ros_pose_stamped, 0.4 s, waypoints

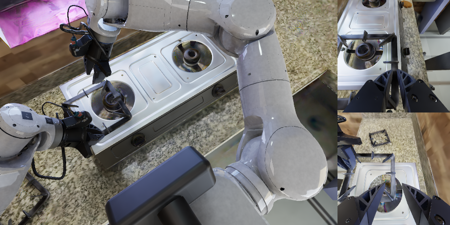R 499 -14 250, 0 50 -87, 100 0 0, 41. L 337 60 194, -1 -50 -86, -100 0 1, 17. Camera 47 5 830, 34 -23 -91, -55 -83 1
right_pose: {position: {x: 0.4991, y: -0.0138, z: 0.2497}, orientation: {x: -0.683, y: -0.682, z: -0.185, w: 0.182}}
right_gripper: {position: 0.0415}
left_pose: {position: {x: 0.3373, y: 0.0596, z: 0.1937}, orientation: {x: 0.683, y: -0.682, z: 0.182, w: 0.188}}
left_gripper: {position: 0.0172}

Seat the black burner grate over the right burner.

right_pose: {position: {x: 0.4975, y: 0.0075, z: 0.1997}, orientation: {x: -0.684, y: -0.682, z: -0.183, w: 0.182}}
right_gripper: {position: 0.0403}
left_pose: {position: {x: 0.3384, y: 0.0599, z: 0.1950}, orientation: {x: 0.683, y: -0.682, z: 0.183, w: 0.187}}
left_gripper: {position: 0.0000}
